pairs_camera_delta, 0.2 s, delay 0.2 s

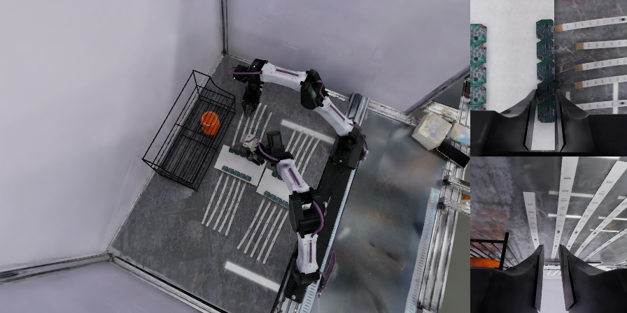R 64 -215 1235, -8 51 86, 96 28 -8, 19. L 69 -3 1174, -71 -7 70, 39 -87 30, 23. Camera 1142, 1 -31 -95

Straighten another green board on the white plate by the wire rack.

R: position x=+5 y=+6 z=-6 rotation rx=-1.0 ry=+0.7 rz=-0.2 grip=+1 | L: position x=+0 y=+0 z=+0 grip=-23
